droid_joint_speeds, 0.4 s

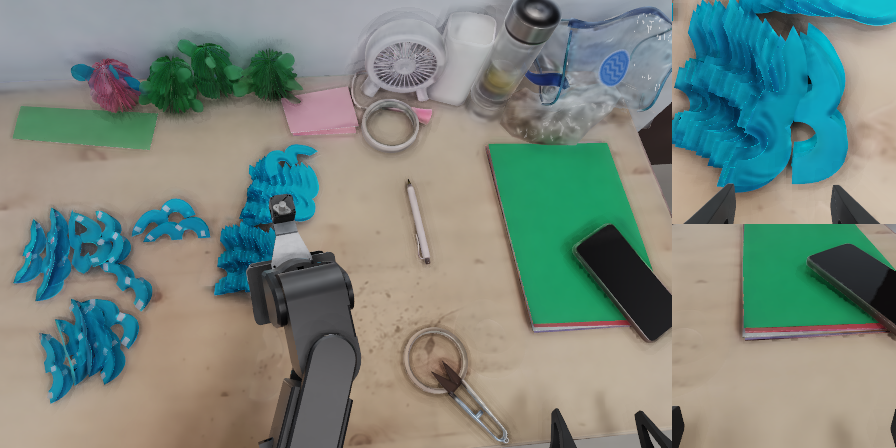R joints 4 6 -2 -104 -5 -1 32, 449 -238 62, 94 -2 -35, -2 -100 1, 99. L joints 45 8 -11 52 -11 27 -79, 618 150 61, 34 24 -91, 27 -95 -15, 45. Camera 458 98 666, 37 -2 -93, 1 -100 3

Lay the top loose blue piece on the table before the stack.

[0.00, 0.00, 0.00, 0.00, 0.00, 0.00, 0.00, 0.01, 0.05, -0.04, -0.13, -0.14, 0.23, 0.10, 0.12, 0.56]
